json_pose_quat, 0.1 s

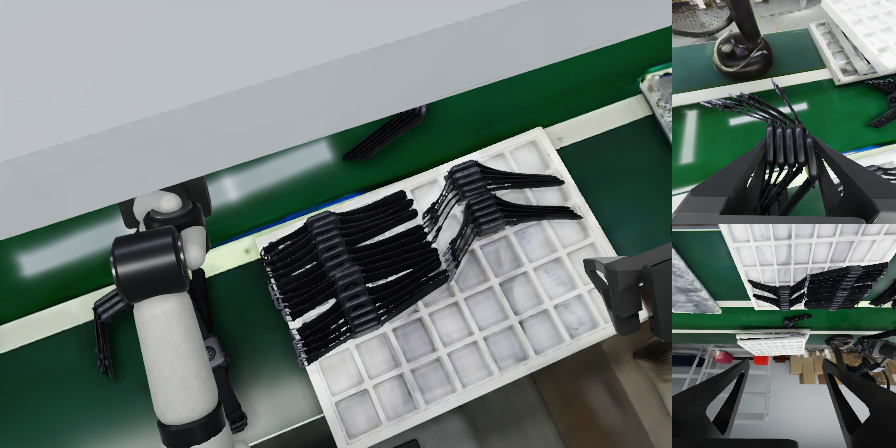R 281 -244 357, 58 0 -81, -2 100 -1, 89. L 600 161 178, 71 -13 -69, -18 -98 1, 50. Camera 225 71 891, 31 -11 -94, -34 -94 0
{"right": {"position": [0.281, -0.244, 0.357], "rotation": [0.306, -0.011, 0.952, -0.002], "gripper": 0.089}, "left": {"position": [0.600, 0.161, 0.178], "rotation": [0.038, 0.916, -0.080, 0.392], "gripper": 0.050}}

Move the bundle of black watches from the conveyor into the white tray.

{"left": {"position": [0.601, 0.163, 0.180], "rotation": [0.031, 0.916, -0.079, 0.392], "gripper": 0.044}}
